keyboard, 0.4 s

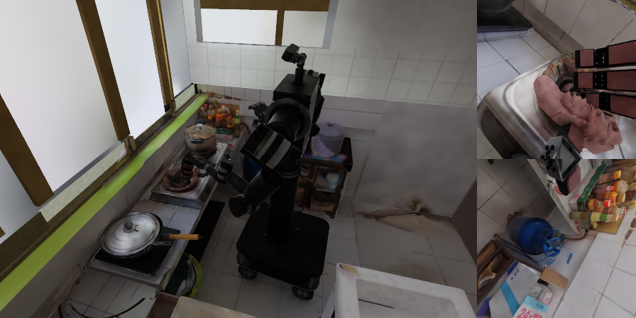R 141 917 1849, -86 36 37, 39 -1 92, 117, tips -37 84 167, 70 211 227, 66 238 202, 64 257 169. L -296 1060 1368, 0 74 67, 99 9 -10, 31, tips -23 -99 156, -27 -136 152, -39 -149 123, -39 -166 96. Camera 1226, 0 56 83, 100 0 0

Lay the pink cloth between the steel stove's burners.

L> d6 f9 w92 k7 e5 l6 x1
